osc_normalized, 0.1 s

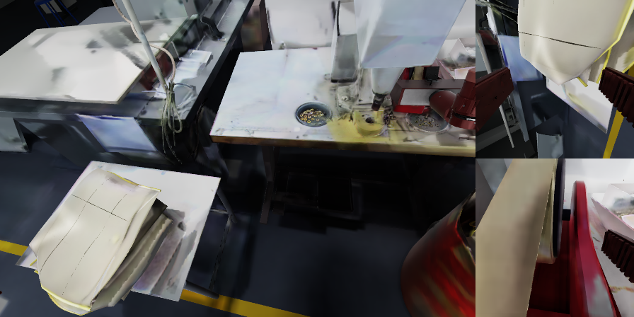R 1004 -284 68, 93 -1 -38, -1 -100 1, 92. L 227 779 27, 82 -3 -58, -58 2 -82, 79. Base. Head 17 55. Camera 328 11 567, 54 29 -79, 24 -95 -18

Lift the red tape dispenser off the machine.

[0.000, 0.000, 0.000, 0.000, 0.000, 0.000, -1.00, 0.000, 0.000, 0.000, 0.000, 0.000, 0.000, -0.75, 0.000, 0.000, 0.000, 0.000, 0.000]
